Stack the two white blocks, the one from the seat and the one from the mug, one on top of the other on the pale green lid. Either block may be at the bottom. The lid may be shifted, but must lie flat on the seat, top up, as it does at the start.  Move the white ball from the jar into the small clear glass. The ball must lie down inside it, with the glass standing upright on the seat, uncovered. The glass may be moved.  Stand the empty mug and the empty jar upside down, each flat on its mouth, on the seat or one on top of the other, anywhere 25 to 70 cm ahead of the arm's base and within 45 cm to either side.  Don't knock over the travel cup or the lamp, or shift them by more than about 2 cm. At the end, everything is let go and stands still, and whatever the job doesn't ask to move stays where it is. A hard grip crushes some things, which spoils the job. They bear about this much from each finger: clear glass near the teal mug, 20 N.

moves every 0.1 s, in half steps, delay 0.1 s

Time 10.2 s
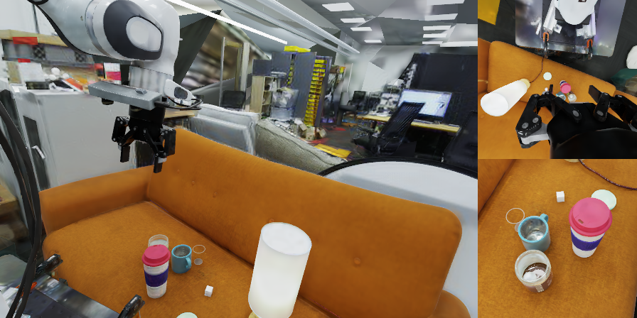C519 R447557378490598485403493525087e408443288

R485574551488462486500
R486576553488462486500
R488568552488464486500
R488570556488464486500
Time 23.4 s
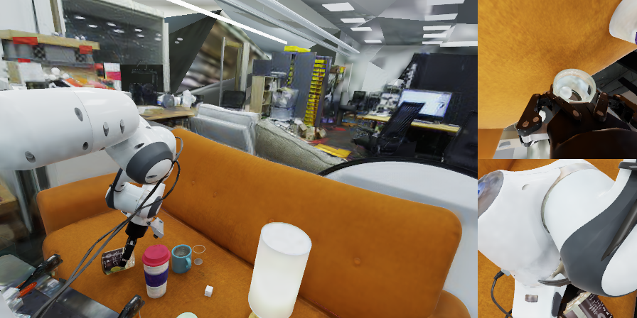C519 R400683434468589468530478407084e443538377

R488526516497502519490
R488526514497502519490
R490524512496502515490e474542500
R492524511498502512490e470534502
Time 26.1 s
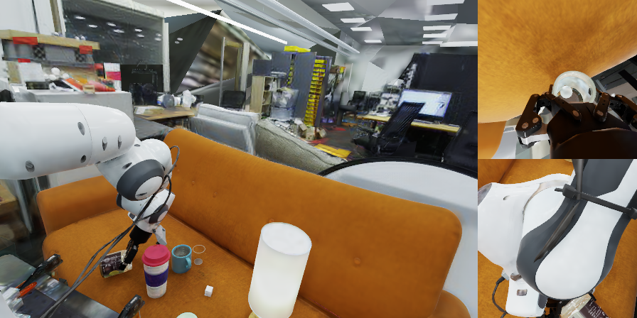C519 R398688436457583465532478408087e438546377

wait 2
R502494502
R507488503
R509478509e494472511
R514470510500498498500e492462513
R514464510502496490500
R507460507501492482500
R494462499504490471500
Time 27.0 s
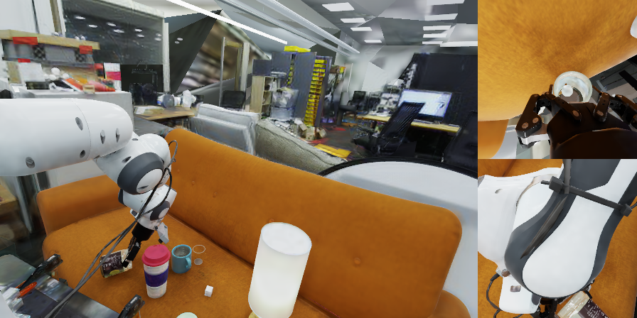C519 R399685438459584466533479408087e436542379

R487466494504488461500
R482470487507486452500
R481470483506484446500
R483468482508484444500e397410528
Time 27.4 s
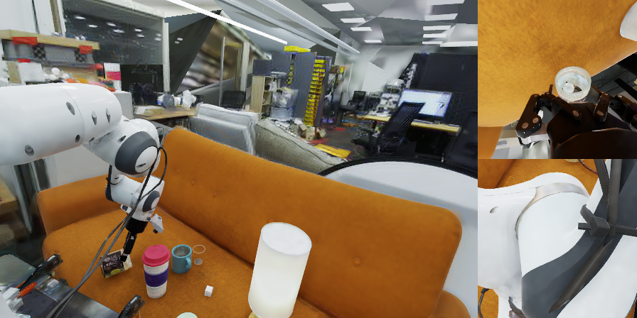C519 R396682440477591466535475410087e427534383

R487466482508484444500e390416521
R489470483510484444500
R489472481510484444500
R489482479512486444500
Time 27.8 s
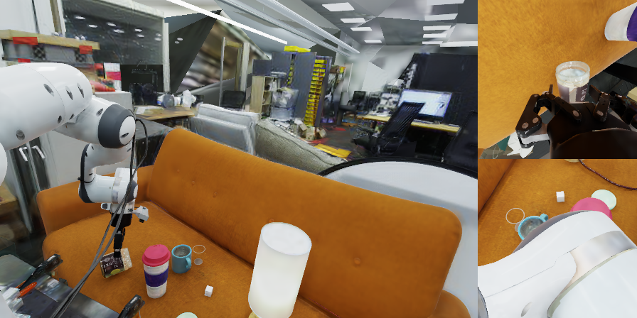C519 R392678439506595469536469412087e410526385

R489490477512486446500
R488498475512486446500
R488504473510486446500
R490506473508486446500
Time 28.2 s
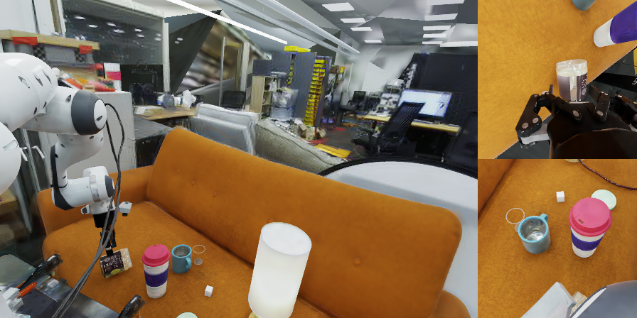C519 R388677438533591476535465413087e392524384

R491508479509486450500
R496514486508490460500
R500520490507492467500
R507524493507494469500
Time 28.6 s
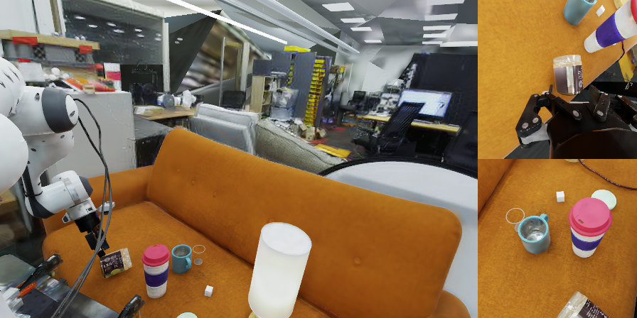C519 R384676435552583482534460415087e379526380

R507524493507494469500
R507524495506496475500
R505524493506496475500
R505522495506494475500
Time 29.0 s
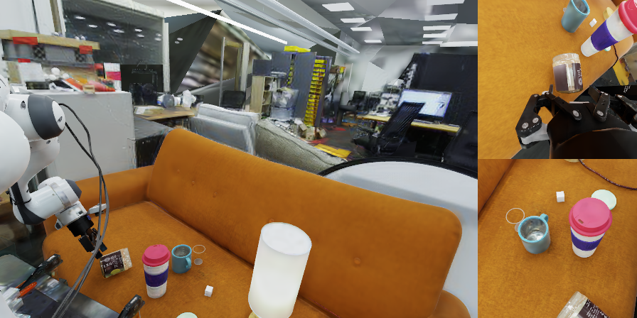C519 R382676434562577485532458415087e373531377

R510520497505496481500
R512520496506498487500
R516520498505500491500
R520516497503502493500
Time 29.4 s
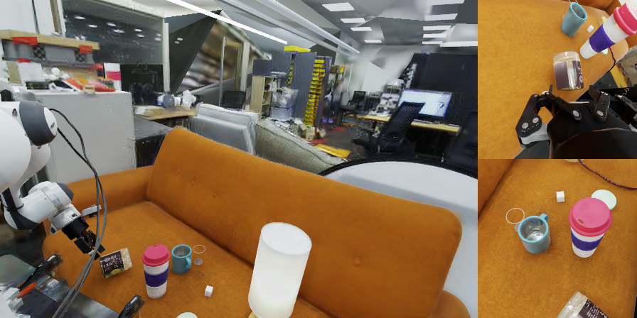C519 R381677434567573488532457415087e370535375

R520516497503502493500
R518516495503502495500
R513516494
R507514493
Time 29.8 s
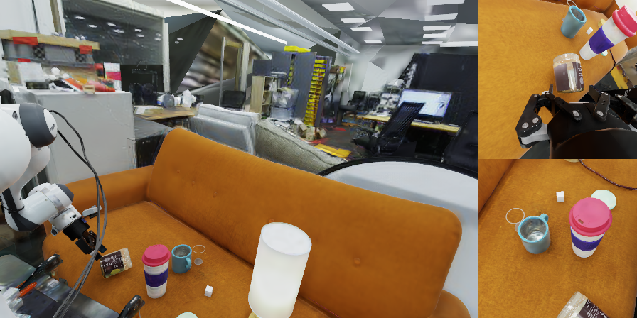C519 R383678434569571489530458415087e370536375

R501508496
R496504499
R494500499
R496498499
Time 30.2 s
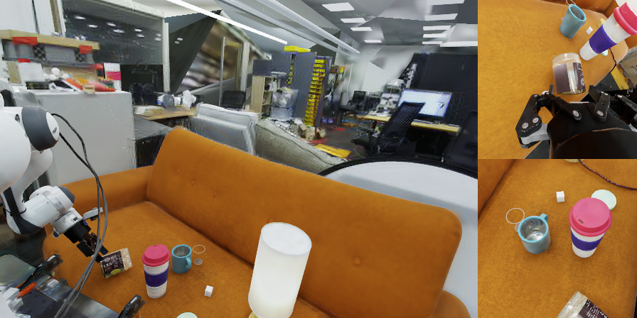C519 R384679434569572489530458414087e371537375

R497498496
R499496496
R500496498
R500496498
R502496498
R502496498
R502496498
R502496498
R502496498
R502496498
R502496498
hold
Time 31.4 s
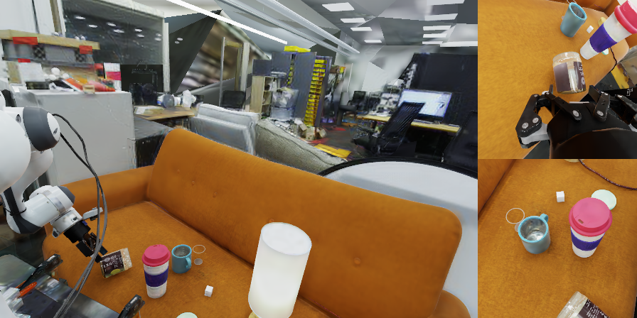C519 R384679434569572489530458414087e371537375

hold
hold
hold
hold
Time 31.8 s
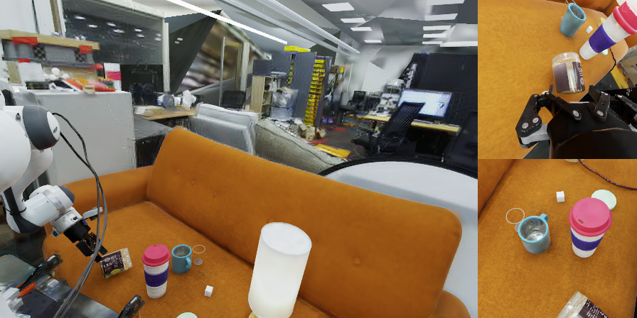C519 R384679434569572488530458414087e371537375

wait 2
R498504498495494497500
R495506495493486493500
R495510491488476490500
R492516487486470488500
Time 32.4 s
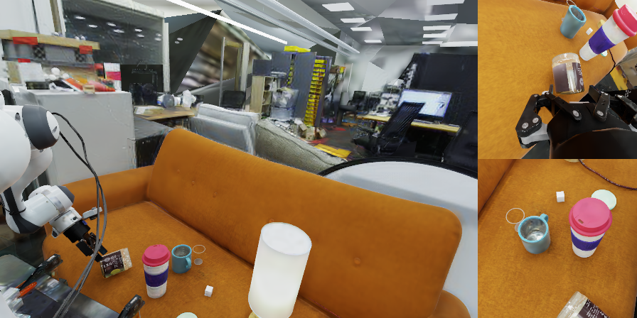C519 R384678433570570490533456417087e370537374

R500524486486474488500
R510530488488478490500
R526534496493486493500
R535538503495492495500
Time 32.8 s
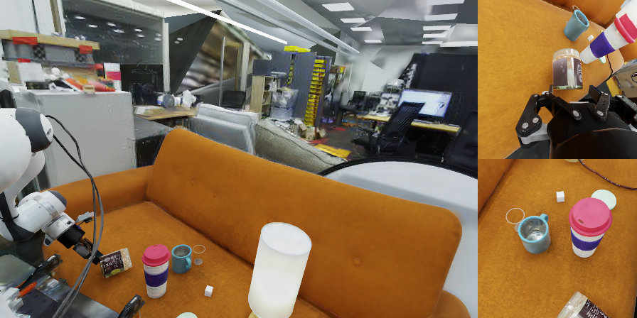C519 R383681430574567494539450423087e369539373

R538538508497494496500
R536542511
R530542514
R525542517
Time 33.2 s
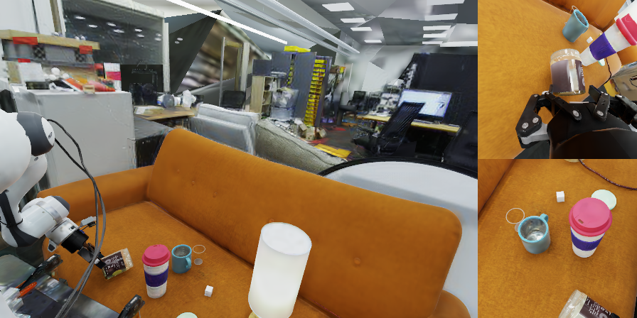C519 R389683429576565494538448424087e369541373

R517538518
R511534519
R505528518
R503524518
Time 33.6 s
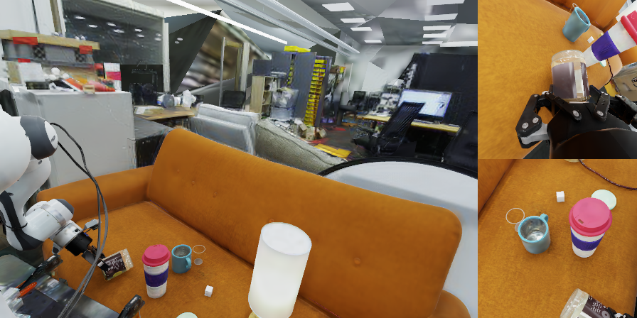C519 R391686429576565493538448424087e370543373

R500522516
R500522516
R500522516
R500520514
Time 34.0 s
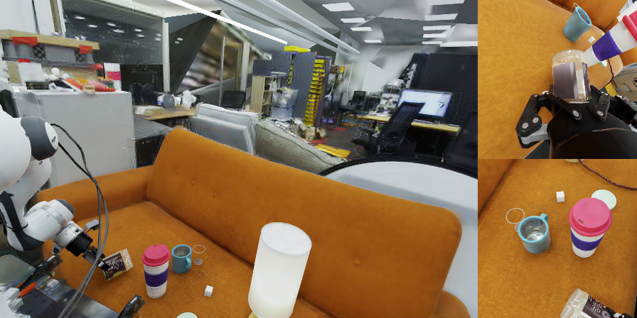C519 R392686430576565494539448424088e371544373

R500516512
R498512510
R497508507502500502460
R497506505502500502460
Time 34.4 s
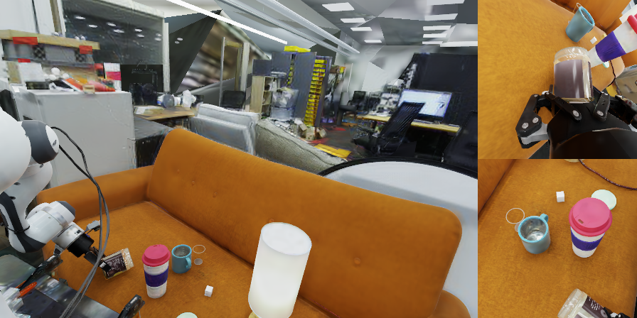C519 R392688431576565495540448425086e371546373

R496504503500500502460
R496504503500500502460
R498504500500500502460
R498504500500502502460
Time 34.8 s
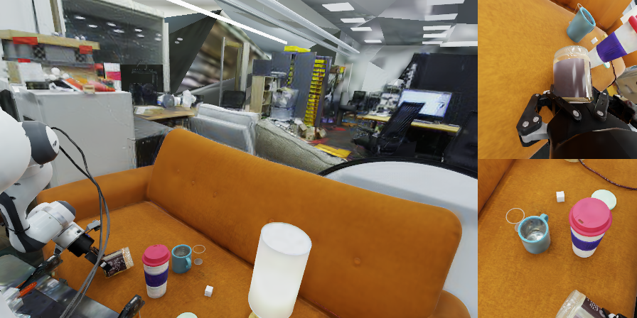C519 R392688431576565495540448425084e371546373

R498504498
R498504498
R498504498
R498504498
R505492509
R513480518
R527458534
R539438545
R547418556498506500490
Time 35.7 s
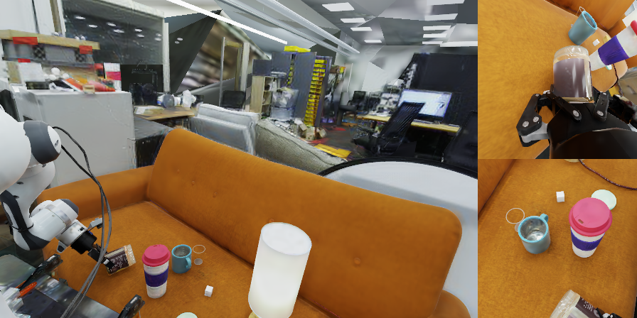C519 R394686436575566497541449424084e373545374

R548404562496510501490
R547398568496518503490
R547396570494528503490
R539408557492532501490
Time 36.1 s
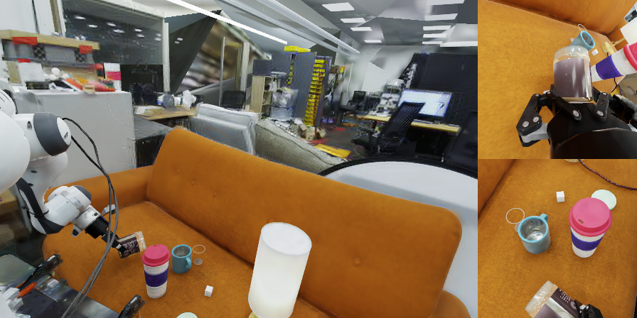C519 R402675449574567494538451422084e378541377

R528424548492532503490
R511452521492524501490
R496480501492516501490
R490496485492510499490
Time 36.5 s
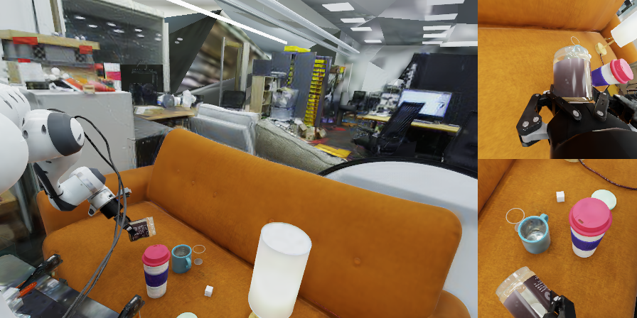C519 R407665458571569485530451418084e383542379

R489502479494506499490
R491498479494506499490
R493492481494506499490
R494488485496506499490
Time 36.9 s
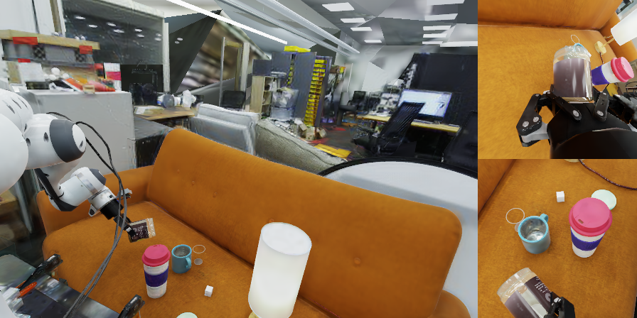C519 R406667456571568483529449419084e384545379

R495490491
R497492494
R499496496
R502496498
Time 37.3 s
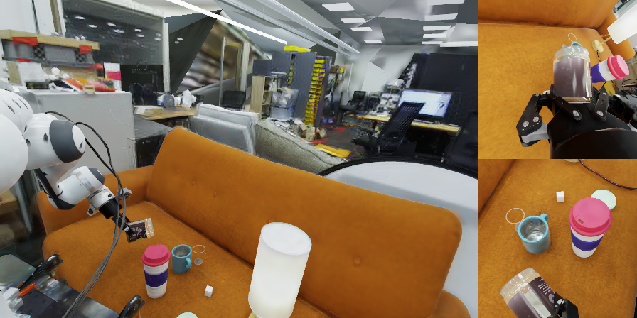C519 R405666455571568481527448419084e384545379

hold
hold
hold
hold
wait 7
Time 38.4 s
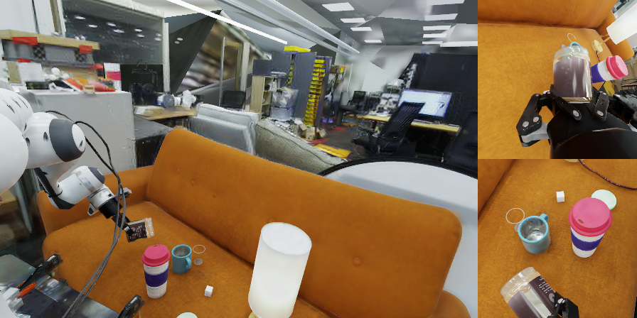C519 R405665455571567480527448419084e384544379

hold
hold
hold
R524502496500502502490
R547502493501506504490
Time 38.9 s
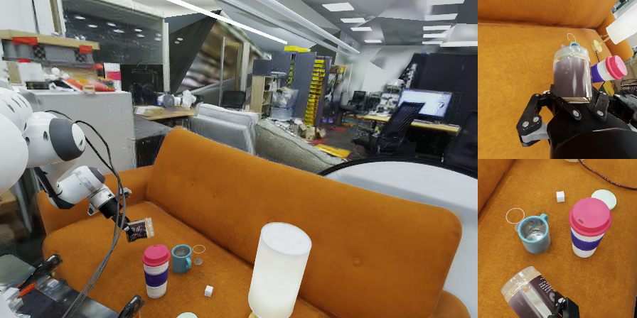C519 R406665455571567480527448419084e385543379

R575500489501510506490
R595498488501514506490
R603496485501516506490
R601496483501514508490
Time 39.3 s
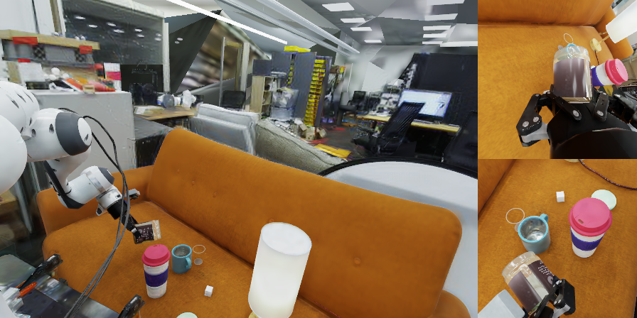C519 R418665453568569475523448418084e389539381

R596498481499514508490
R594496480499514508490
R567496486499510506490
R567498490499508508490
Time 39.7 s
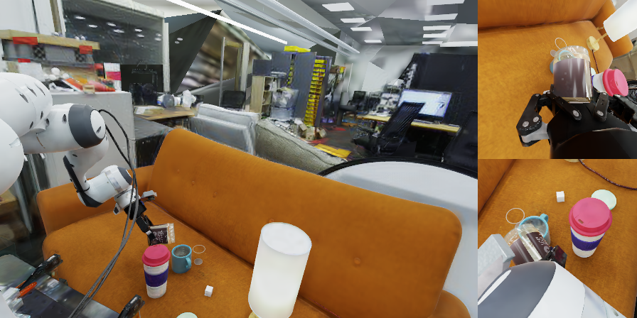C519 R432665450564570469517448417084e397535384

R571500491499508508490
R558502493499504508490
R555502500500504510490
R547504505500502510490
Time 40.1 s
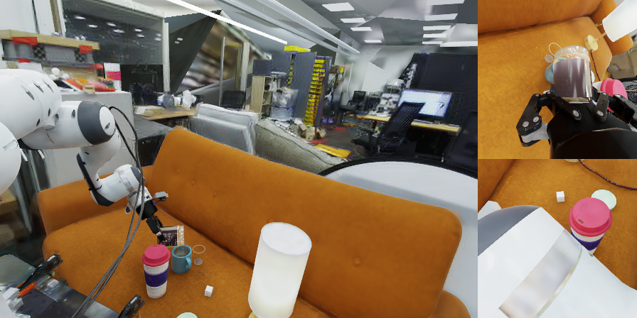C519 R442665448560572466516448416084e402532385

R538502508500500512490
R534504511498498514490
R524502511498498516490
R518500509499498518490
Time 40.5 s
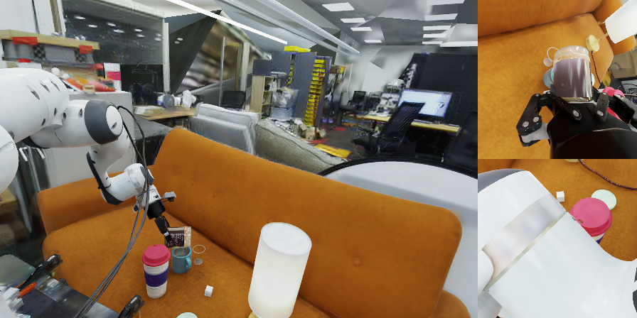C519 R448664448557575465518447417084e407531385

R507498509499498520490
R503496508497500521490
R499496506497500523490
R499496506497500523490
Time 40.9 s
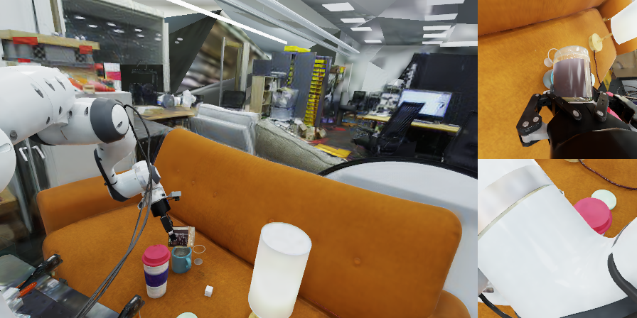C519 R450663449550578464522448418084e411529386

R501496504497500523490
R503496504497498523490
R503496504497498523490
R503496504497498523490
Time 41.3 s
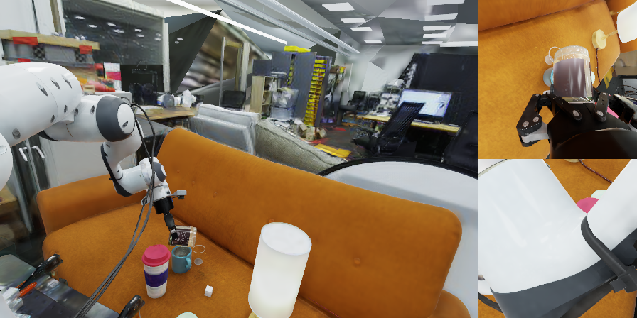C519 R450662449543582462527448419084e415527386

R503496506497500523490
R503496506497500523490
R507496505496500527490
R509492507494500529490
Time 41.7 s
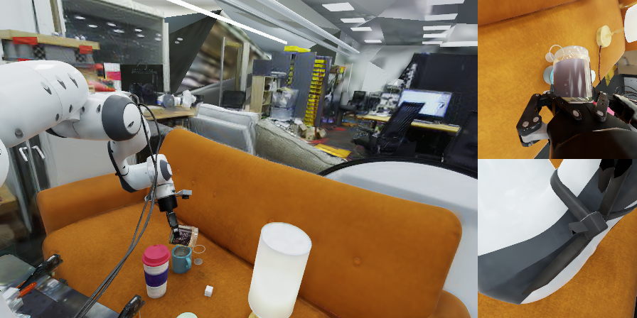C519 R451661450535585461532450420084e419526385

R513488508493500533490
R518486509492500538490
R518482511492502542490
R518480511492502544490
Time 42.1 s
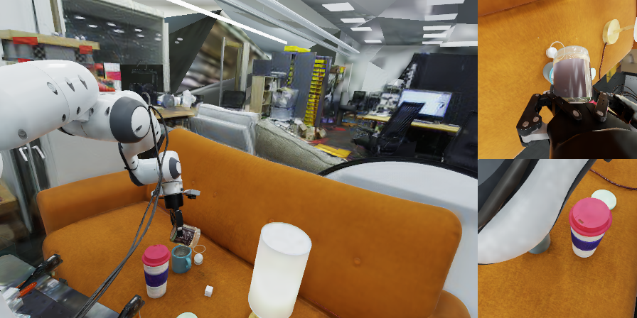C519 R453658449520588457541453422084e426526384

R508476513493506546490
R498474512493510546490
R473476508495518545490
R452480503497524545490
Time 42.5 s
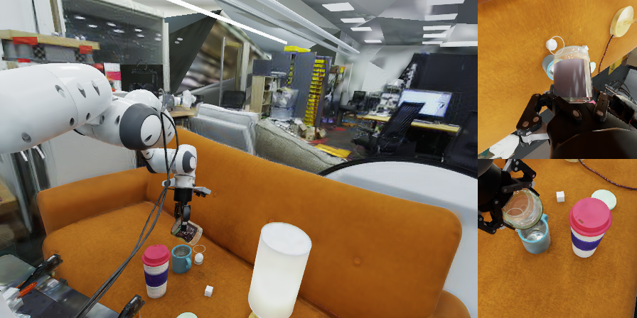C519 R453651450498588453546459421084e433527382

R430490494498530543490
R417498486500532538490
R427504483501526530490
R422504477500528528490
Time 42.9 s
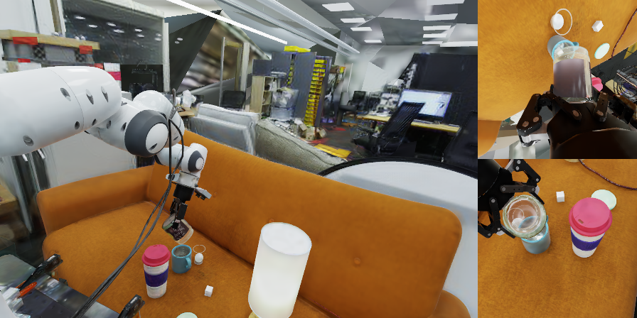C519 R442649448474585455543468415084e438526381

R416502480502530526490
R421498484501530522490
R420500492501530522490
R417502500503530522490
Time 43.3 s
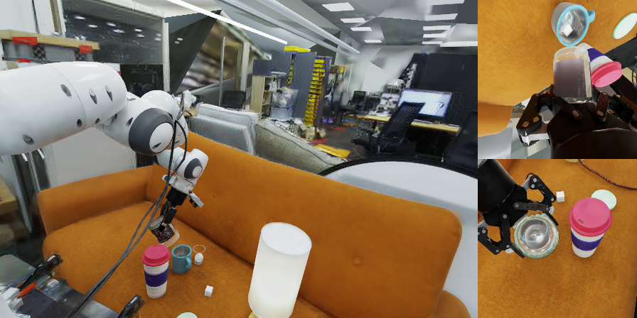C519 R429650447457581459536474410084e442524379

R416508507503530522490
R418514516505530521490
R419518524505530521490
R418522533505530521490
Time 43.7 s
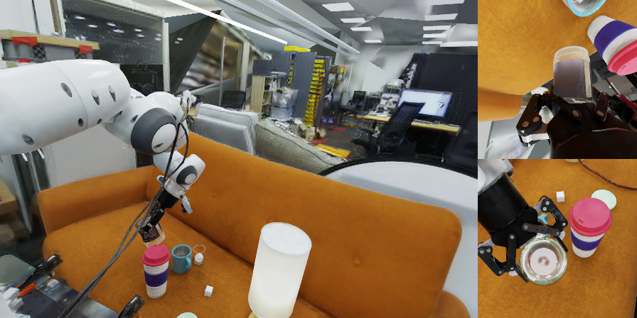C519 R415650448443575468527480406084e444523378

R440524529504524516490
R440532531504524516490
R435536536505526518490
R425540540507530521490
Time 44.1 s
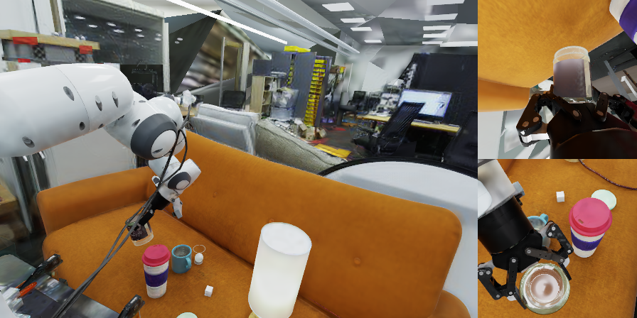C519 R403651452434571475520484403084e444525378

R444536533505526518490
R446548528507526519490
R445556526509526521490
R439564527512528525490
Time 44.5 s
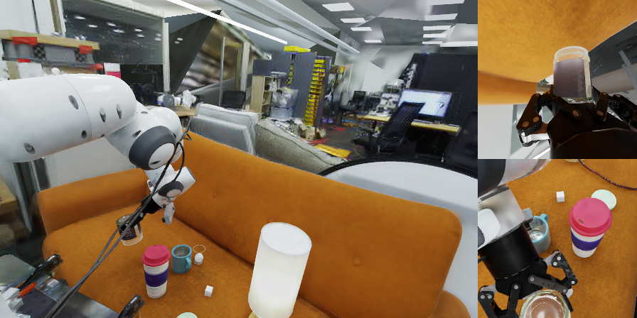C519 R392655455426565484510488401084e444531378

R442578519514526524490e490586489
R453582513513524522490e484588490
R468580513513520518490
R480572515512516512490
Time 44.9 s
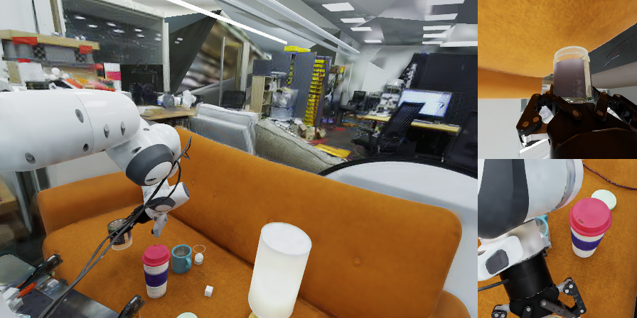C519 R382663455417556495501493400084e444539377

R487564520509514509490
R493558521509512507490
R499552520507510505490e465556497
R503550518507508503490e462548500
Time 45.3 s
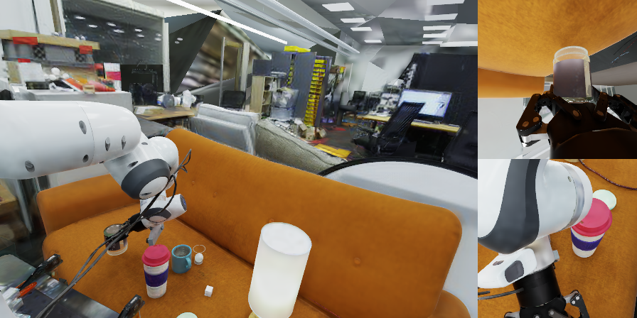C519 R379668456414552500497495400084e442545376

R506548513506506501490
R507546509
R509544507
R513542504
